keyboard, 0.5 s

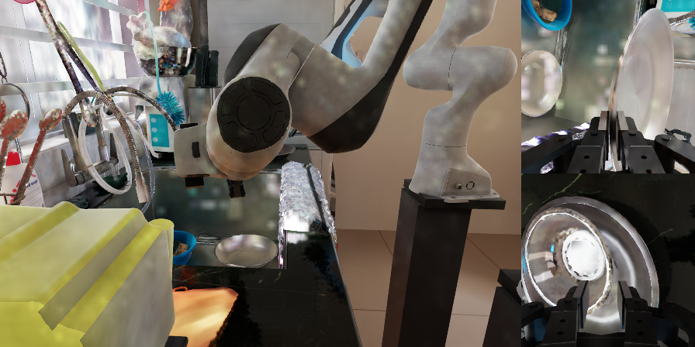R 96 202 1165, -48 87 5, 86 49 -13, 24. L -56 176 616, -15 41 90, -12 -91 40, 6. Camera 296, 0 29 96, 100 0 0

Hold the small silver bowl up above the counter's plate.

R> d1 r2 w2 k1 q1 j1 x1 L> x6
